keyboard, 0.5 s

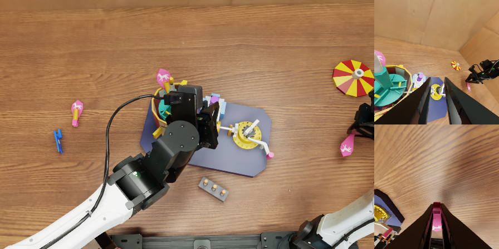R 452 823 268, -22 97 2, 88 21 -42, 13. L 49 627 261, 48 36 80, 84 -44 -31, 25. Camera 886, 0 94 33, 100 0 0

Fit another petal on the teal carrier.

R> a27 r7 w10 e8 j5 x13 L> d51 f14 s4 q2 l8
